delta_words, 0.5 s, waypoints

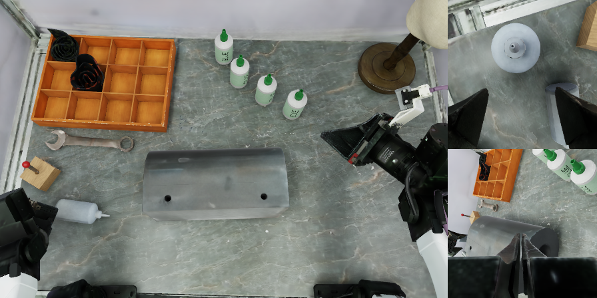R 212 627 223, -59 33 74, 67 71 22, 0. L -435 779 39, -62 76 19, 29 0 96, 81. Camera 866, 0 96 29, 100 0 0

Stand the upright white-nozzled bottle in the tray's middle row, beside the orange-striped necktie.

R right 68 down 4 away 28 tipaway 4 cw 12 tipright 23 L left 12 up 8 tipaway 1 ccw 2 tipleft 4 open 1
